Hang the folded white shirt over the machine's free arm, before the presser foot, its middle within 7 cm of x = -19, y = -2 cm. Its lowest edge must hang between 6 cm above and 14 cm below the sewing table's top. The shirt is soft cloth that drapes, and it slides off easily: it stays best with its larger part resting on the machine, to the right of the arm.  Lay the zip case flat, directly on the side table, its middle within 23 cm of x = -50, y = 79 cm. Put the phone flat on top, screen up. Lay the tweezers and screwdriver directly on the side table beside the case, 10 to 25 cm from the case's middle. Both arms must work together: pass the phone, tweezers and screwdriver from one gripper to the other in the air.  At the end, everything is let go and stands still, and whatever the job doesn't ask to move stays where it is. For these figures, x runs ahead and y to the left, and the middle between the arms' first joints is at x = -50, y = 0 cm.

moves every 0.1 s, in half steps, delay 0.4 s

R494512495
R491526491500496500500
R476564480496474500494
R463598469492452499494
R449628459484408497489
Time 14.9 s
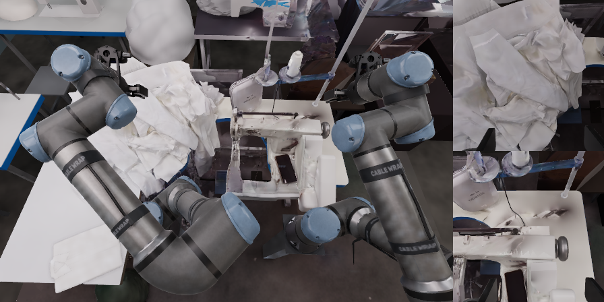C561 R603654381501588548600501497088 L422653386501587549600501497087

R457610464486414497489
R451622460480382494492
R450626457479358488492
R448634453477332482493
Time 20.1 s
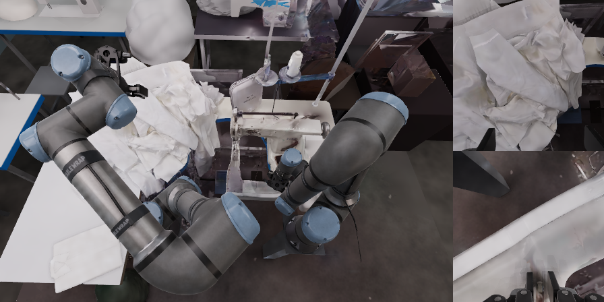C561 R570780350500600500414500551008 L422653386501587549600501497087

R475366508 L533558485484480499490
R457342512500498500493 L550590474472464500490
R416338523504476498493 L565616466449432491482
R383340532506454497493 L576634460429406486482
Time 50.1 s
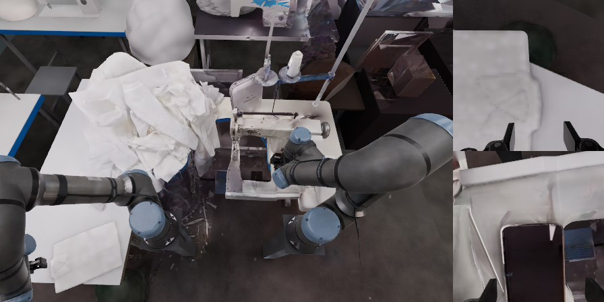C561 R578768368499600501401499516088 L299781255500600500407500462052

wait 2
R502520498498496496500 L502510500
R505540494497492490500 L502520500
R505554494499492492500 L504546498500498500500
R505562494499492492500 L506570499502496500500
R504556496498496496500 L508582499
R502548498 L506586499
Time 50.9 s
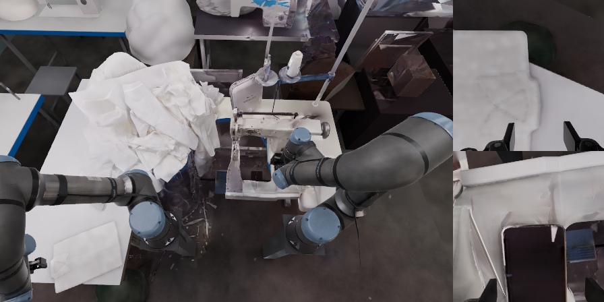C561 R578770367501600500401501515088 L299782255500600499407500462052

R502540500 L506574501
R502532500 L506560501
R502526500 L504540500500498500460
R500522500 L502524498500500500460
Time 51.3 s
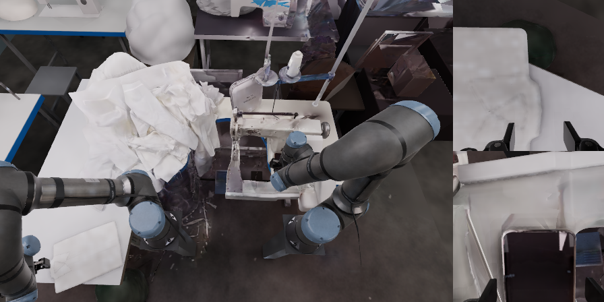C561 R579777366503600499401504512088 L299790255500600500408500461052

R500516500 L502514498500500500460
R500512500 L502508498
R500508500502500500460 L502504498500500500460
R500504500502500500460 L502502500500500500475
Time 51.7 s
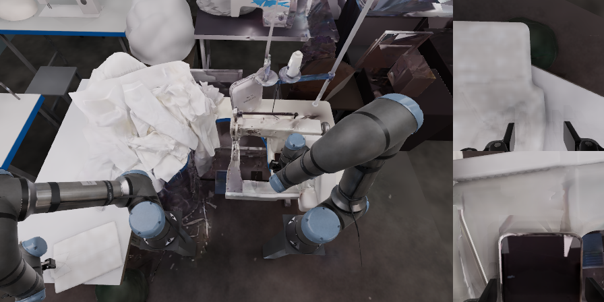C561 R579780366504600499401504512088 L299796255500600500408500461046

R500502500502500500460 L504490500500500500488
L506478503500500500487
R496488498500500500460 L514450505500500500492
R495476493500500500460 L519420510500502500492
